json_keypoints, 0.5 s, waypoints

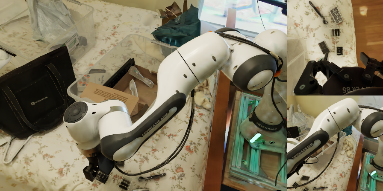R 551 452 184, -9 -1 -100, 11 99 -2, 88. Camera 282 707 994, 25 -60 -76, -93 -38 -1
{"arm": {"points": [561.8, 452.8, 303.3, 545.0, 398.1, 184.9, 556.6, 505.1, 182.8]}}

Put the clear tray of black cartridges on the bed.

{"arm": {"points": [560.0, 449.1, 322.2, 540.6, 392.7, 205.1, 552.0, 499.4, 201.0]}}
